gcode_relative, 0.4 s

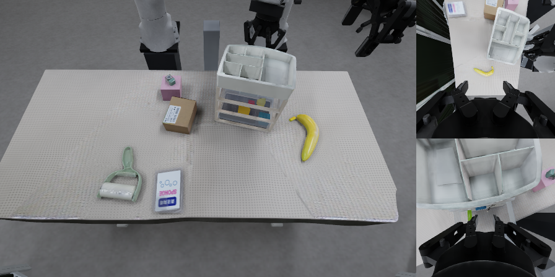R 259 146 166, 31 -11 -94, -42 -91 -3, 38. L 485 258 395, 0 0 -100, -100 3 0, 85. Camera 841 -27 659, -45 0 -89, 0 100 0

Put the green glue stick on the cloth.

T1 G91 G1 X4.8 Y33.1 Z-13.8 A5.8 B-4.8 C2.6 S38.1
